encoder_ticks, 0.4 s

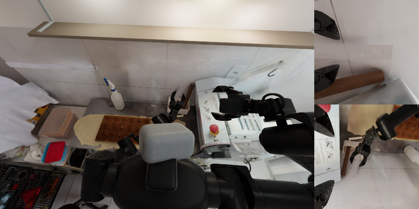R joints 1 -94 -62 -147 -45 57 69, 347 -220 467, 58 35 -73, 77 3 63, 91. L joints -34 0 -50 -78 11 15 33, 647 -119 171, 97 -25 1, -24 -94 -24, 55. Camera -18 10 942, 57 5 -82, 8 -100 0
2054,982,1342,375,1536,2697,2838,91,1661,2046,1477,1166,2168,2215,2423,55

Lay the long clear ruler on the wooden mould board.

2054,982,1342,375,1536,2697,2838,92,1660,2046,1477,1162,2169,2217,2423,18
